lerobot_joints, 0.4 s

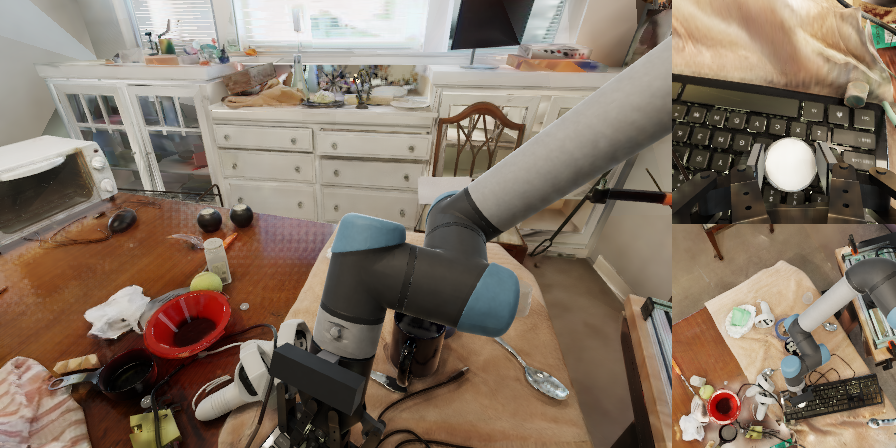R joints -166 -61 110 -145 -60 -79, 501 392 56, -4 50 -87, 100 9 0, 38. Camera 383 529 502, 45 -72 -52, -85 -53 -1
{"j1.pos": -165.6, "j2.pos": -60.8, "j3.pos": 110.3, "j4.pos": -145.1, "j5.pos": -60.5, "j6.pos": -79.1, "grip.pos": 45}

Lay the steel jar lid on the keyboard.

{"j1.pos": -165.6, "j2.pos": -61.2, "j3.pos": 110.1, "j4.pos": -144.4, "j5.pos": -60.5, "j6.pos": -79.1, "grip.pos": 66}
